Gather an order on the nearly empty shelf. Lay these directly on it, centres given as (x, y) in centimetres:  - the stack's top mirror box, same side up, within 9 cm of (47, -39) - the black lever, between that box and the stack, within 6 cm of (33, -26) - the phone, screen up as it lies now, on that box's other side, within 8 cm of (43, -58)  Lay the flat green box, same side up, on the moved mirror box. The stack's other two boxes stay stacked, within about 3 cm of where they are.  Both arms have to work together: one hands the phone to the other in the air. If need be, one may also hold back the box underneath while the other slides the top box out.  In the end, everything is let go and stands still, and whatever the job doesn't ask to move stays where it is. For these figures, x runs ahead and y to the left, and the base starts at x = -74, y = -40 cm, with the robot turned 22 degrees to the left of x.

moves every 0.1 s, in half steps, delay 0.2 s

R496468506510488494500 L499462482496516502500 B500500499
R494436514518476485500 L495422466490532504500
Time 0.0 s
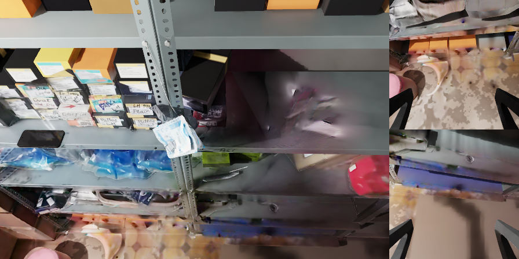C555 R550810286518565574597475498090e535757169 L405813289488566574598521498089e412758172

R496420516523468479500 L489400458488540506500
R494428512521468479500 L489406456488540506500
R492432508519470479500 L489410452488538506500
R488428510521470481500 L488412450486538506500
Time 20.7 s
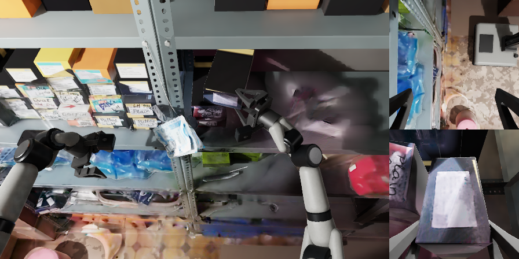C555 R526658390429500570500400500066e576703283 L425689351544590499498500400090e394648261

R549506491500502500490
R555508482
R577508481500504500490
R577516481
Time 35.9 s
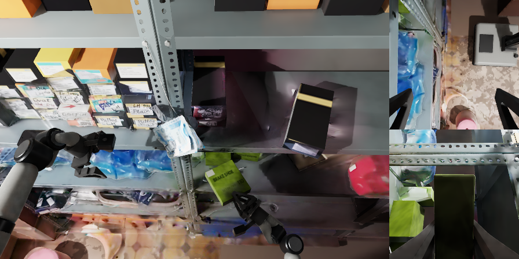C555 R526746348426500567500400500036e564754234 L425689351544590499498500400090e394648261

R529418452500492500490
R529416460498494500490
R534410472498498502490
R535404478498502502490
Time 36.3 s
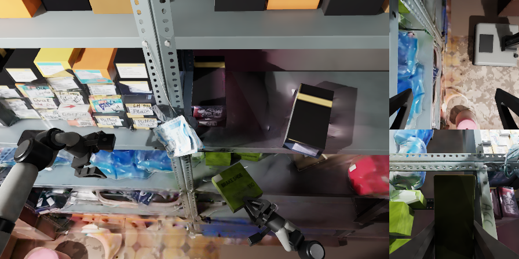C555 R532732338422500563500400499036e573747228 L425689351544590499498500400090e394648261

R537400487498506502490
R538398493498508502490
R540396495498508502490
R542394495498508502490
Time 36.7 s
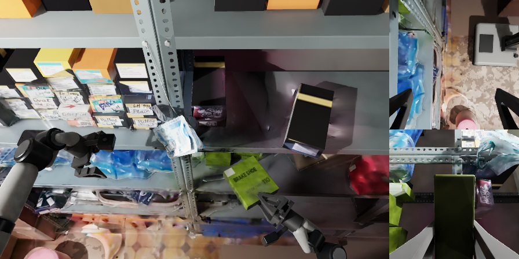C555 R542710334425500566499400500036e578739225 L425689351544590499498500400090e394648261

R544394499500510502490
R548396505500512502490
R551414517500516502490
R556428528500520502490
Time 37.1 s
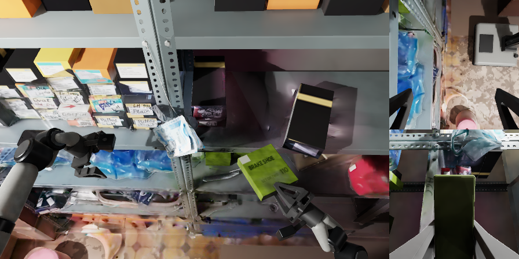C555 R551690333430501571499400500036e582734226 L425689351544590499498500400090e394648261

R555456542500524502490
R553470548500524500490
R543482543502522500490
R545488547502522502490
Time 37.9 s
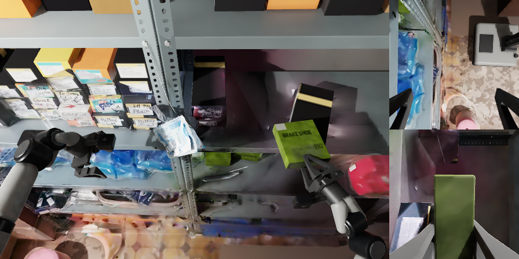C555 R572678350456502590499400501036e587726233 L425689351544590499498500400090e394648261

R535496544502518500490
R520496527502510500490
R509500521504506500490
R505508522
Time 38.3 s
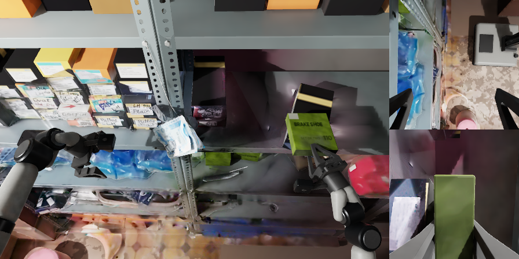C555 R579680359469502595500400502036e589723236 L425689351544590499498500400090e394648261

R505512522
R507508518
R503496512502502500490
R501498508
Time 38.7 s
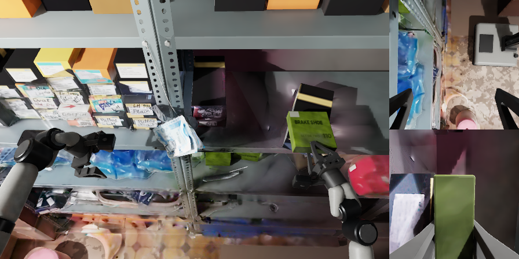C555 R581683363470502596500400502036e590721237 L425689351544590499498500400090e394648261

R501504508
R501506508
R498506504
R500506502
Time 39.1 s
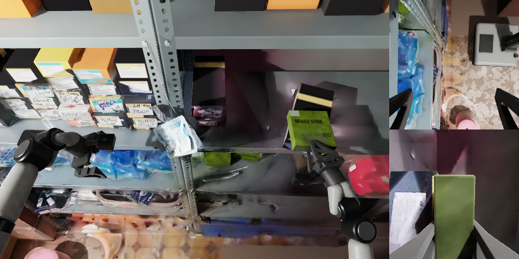C555 R581684364471501596500400501036e590720238 L425689351544590499498500400090e394648261

R500506502502500502535
R500504502502500502535
R500504502500500502532
R500504502498500500511
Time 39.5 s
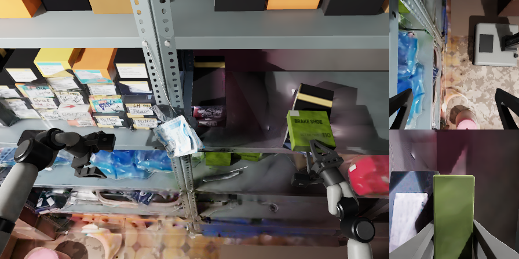C555 R581684364471500596499400500048e590720238 L425689351544590499498500400090e394648261

R498504502
R498506502
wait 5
R508506471
R514510443
R515514431
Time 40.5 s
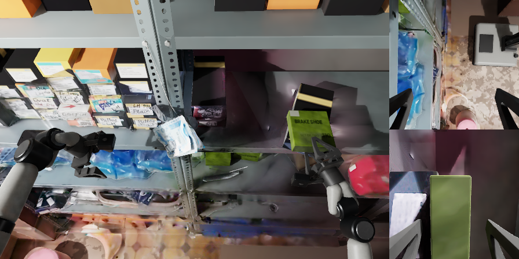C555 R581684364472500596499400500070e590721237 L425689351544590499498500400090e394648261

R495550456492498505500
R478568477488498503500
R471568486488496503500
R475568492490498503500
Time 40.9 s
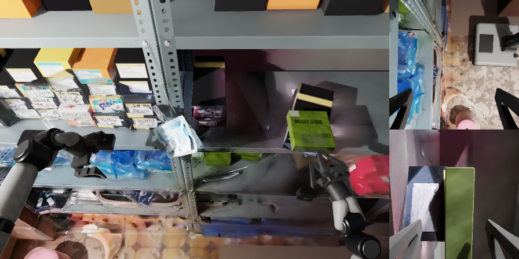C555 R582689354471502596500400502070e586729231 L425689351544590499498500400090e394648261

R474570498488500501500
R468576500488500501500
R480552499492500501500
R480552499494500500500
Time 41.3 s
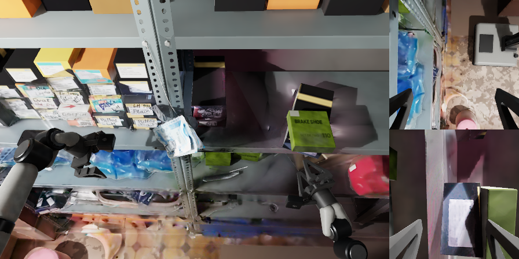C555 R576702353470509595500401510070e583732227 L425689351544590499498500400090e394648261

R476558500492500501500
R466574500490498503500
R480552499494500502500
R478548499494500500500
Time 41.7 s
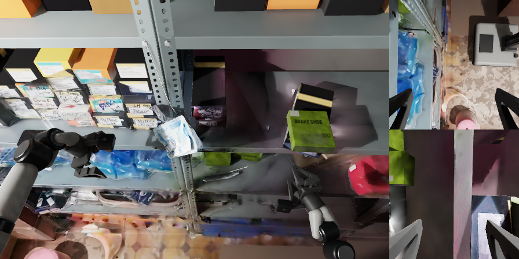C555 R571713354469515594501401516070e582734225 L425689351544590499498500400089e394648261

R472556500492500501500
R466572498490498501500e505492490
R478552497494498500500e507488491
R476550500492498501500
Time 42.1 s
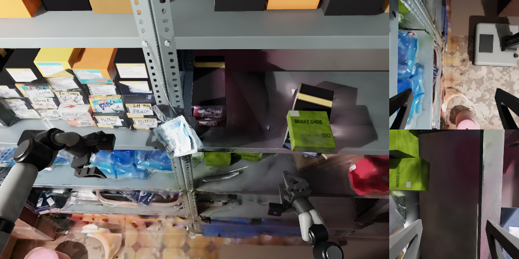C555 R566724354468520593502402522070e582735223 L425689351544590499498500400089e394648261

R470558500490498501500
R462570499488498501500
R478546499494500500500
R476542500492498499500
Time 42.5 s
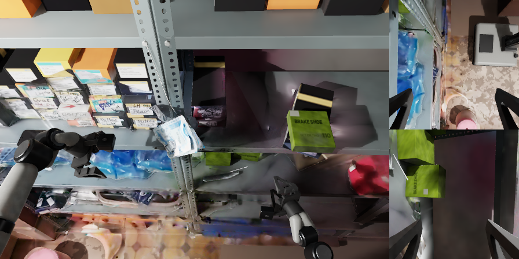C555 R561736354467527590502404529070e583733223 L425689351544590499498500400089e394648261

R470552500488498499500
R462556499486496501500
R462550501482496501500
R460548503478496501500
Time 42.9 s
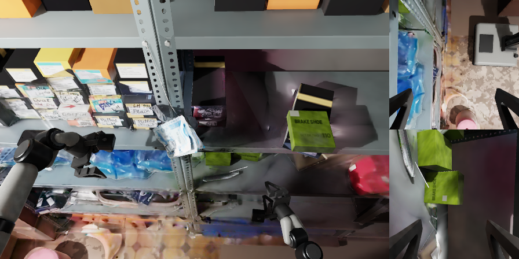C555 R555747354465535587503407538070e584731224 L425689351544590499498500400089e394648261

R468532502484496499500
R466528500480496501500
R458536501470494502500
R448536500462492503496
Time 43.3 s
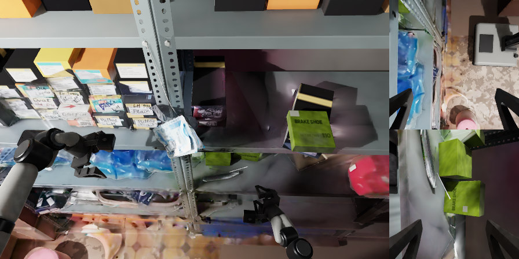C555 R548756354463545581503413550070e587728229 L425689351544590499498500400089e394648261

R454520503464494502500
R456512505464492502495
R454514503462492503500
R463512517466496502500
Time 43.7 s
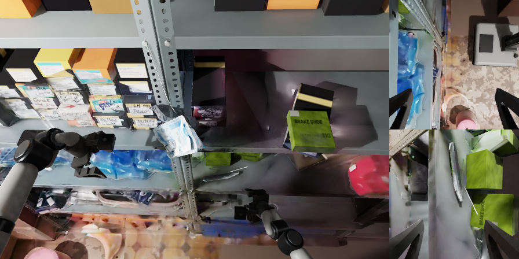C555 R538765353458564564502430571065e590723238 L425689351544590499498500400089e394648261

R462512527470496502500
R465516542472496504500
R467516552474496504500
R474516566480498503500
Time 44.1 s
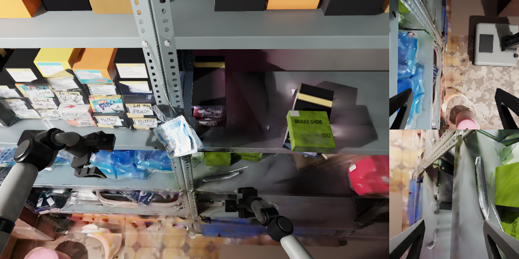C555 R530771354455578543499452588064e586725249 L425689351544590499498500400089e394648261

R475516570484498503500
R480510553490498501500
R480508555494496502500
R484514563494496502500
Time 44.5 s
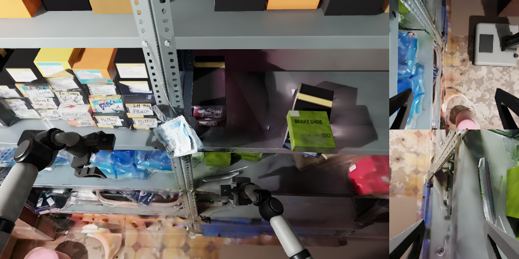C555 R526777365453583529499466594064e577730264 L425689351544590499498500400089e394648261

R489520569492498501500
R481508543
R483500539
R490508537498498500500
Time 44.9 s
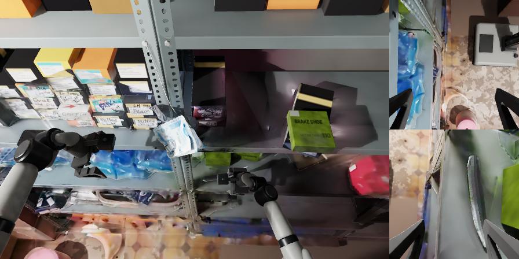C555 R524781376452584524498472596064e569731275 L425689351544590499498500400089e394648261

R494512536
R492504531498498502500
R492500527
R499500522
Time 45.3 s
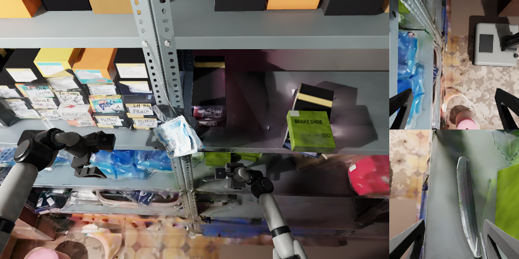C555 R522783382452585522497474597064e563730282 L425689351544590499498500400089e394648261

R497502518498500500500
R497500518
R497500518
R497500518
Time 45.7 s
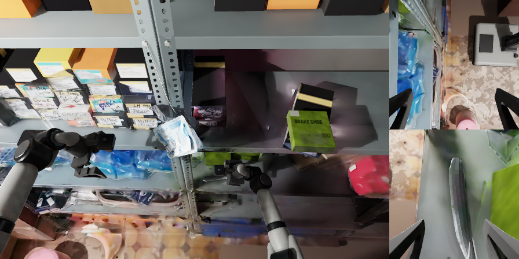C555 R521784386451585520497475597064e559729286 L425689351544590499498500400089e394648261

R499500512
R501498508
R502496506
R504498504
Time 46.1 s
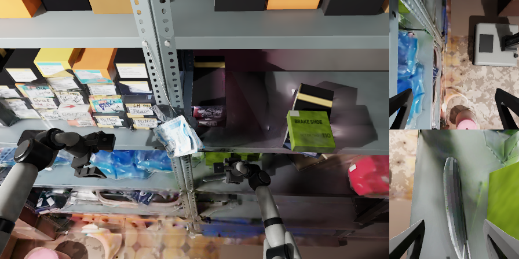C555 R521785388451585520497476597064e556728288 L425689351544590499498500400089e394648261

R502498502
hold
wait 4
R488520503500500500484
R478538505500500500484
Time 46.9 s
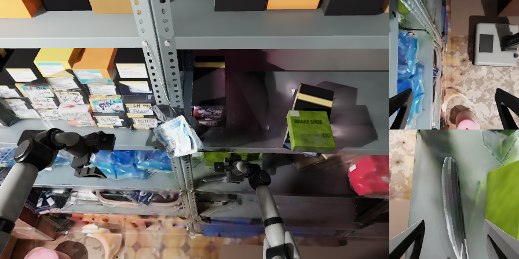C555 R521784389451585520497475597064e555728289 L425689351544590499498500400089e394648261

R470544504500502502493
R478526503
R486522505
R492524507
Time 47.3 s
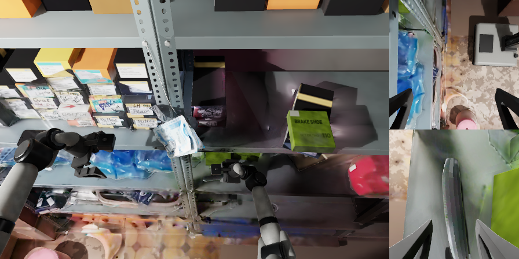C555 R518790389452585520497475597047e552728290 L425689351544590499498500400089e394648261

R490524505
R487512509
R491504511
R493506509
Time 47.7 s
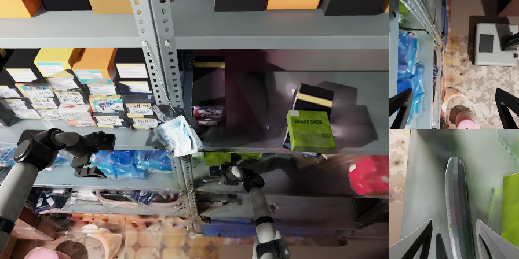C555 R517796389451585520498476597048e548729292 L425689351544590499498500400089e394648261

R494510506
R496508506
R494504506
R497502508
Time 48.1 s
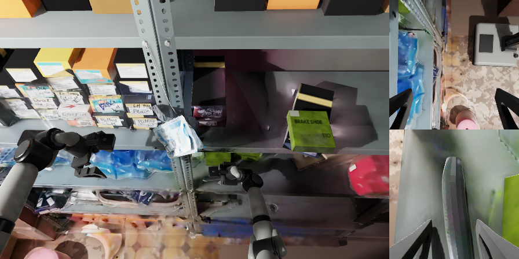C555 R516798390451585520498476597048e545727294 L425689351544590499498500400089e394648261

R496502506500500500460
R496500504500500500460
R494498502500500500466
R496498500502500500471
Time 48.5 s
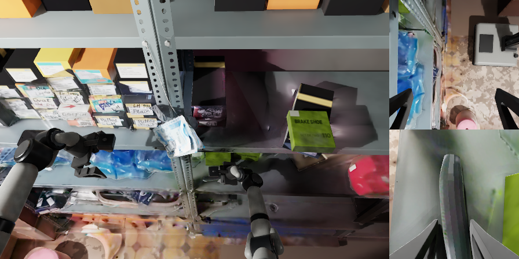C555 R516799391452585520498476597032e543726295 L425689351544590499498500400089e394648261

R496500500500500500471
R498498502500502502471
hold
hold
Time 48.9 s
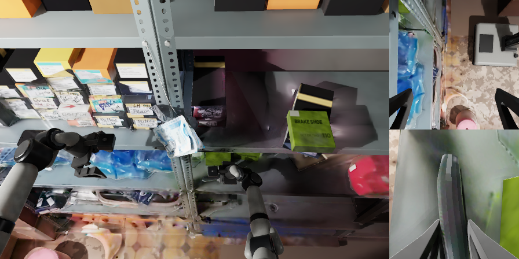C555 R515798391452585520497476597030e543726296 L425689351544590499498500400089e394648261

hold
hold
hold
hold
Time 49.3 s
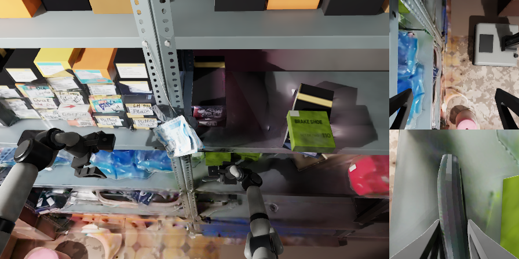C555 R515798391451585520498476597030e543726295 L425689351544590499498500400089e394648261

R500480494
R501460488
R520450473500502498490
R541452457498506498490
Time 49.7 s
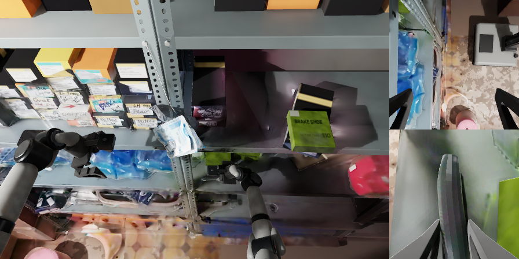C555 R514795391451584521498475597030e547727293 L425689351544590499498500400089e394648261

R558452434496510498490
R567454421494512496490
R572448415494514496490
R571444417496514496490
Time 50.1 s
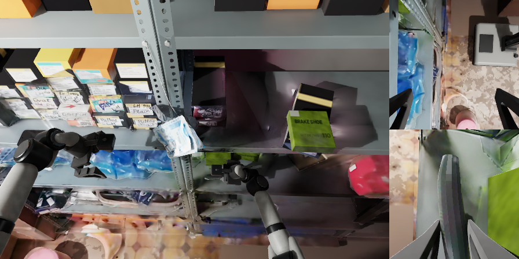C555 R520781383451584525504473596030e562729282 L425689351544590499498500400089e394648261

R565436425498516496490
R560432434498516498490e570448437
R544422445498518498490e557442450
R543414457498520496490
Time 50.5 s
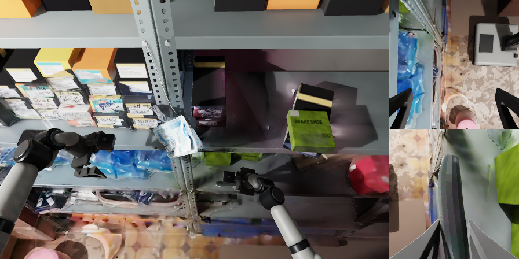C555 R531768368454584528513475596030e578725267 L425689351544590499498500400089e394648261

R528400470500520498490
R516398475500520498490
R507392484500522498490
R499380492502522498490
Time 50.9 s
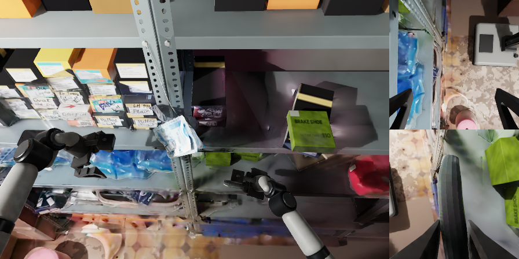C555 R537750360459585533526477594030e587715261 L425689351544590499498500400089e394648261

R496370498504522498490
R492368497502522498490e500422528
R490368497502522500490e494414530
R492366499504522500490
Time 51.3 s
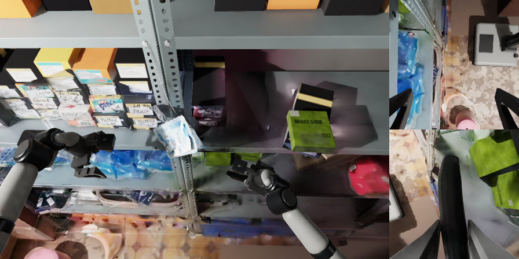C555 R537728357466586539542477588030e588704263 L425689351544590499498500400089e394648261

R499378514506524500490
R495392520502524500490
R497418540502528500490
R504428562504532500490
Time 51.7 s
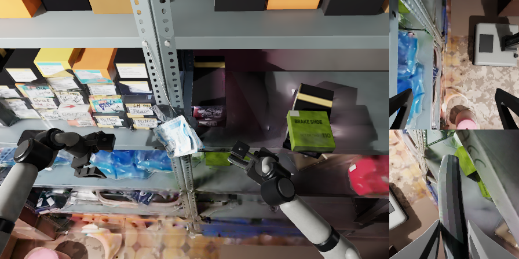C555 R536706358473586544556476579030e585689270 L425689351544590499498500400089e394648261

R505458574504530500490
R507474578504528500490
R507486572504526500490
R505490568502526500490
